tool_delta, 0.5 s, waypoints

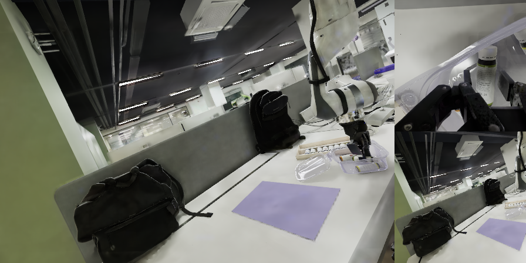R 579 405 657, 1 100 -1, -90 0 -43, 35. Camera 430, -2 6 100, 92 39 0

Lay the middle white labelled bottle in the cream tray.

R497503505499499500500
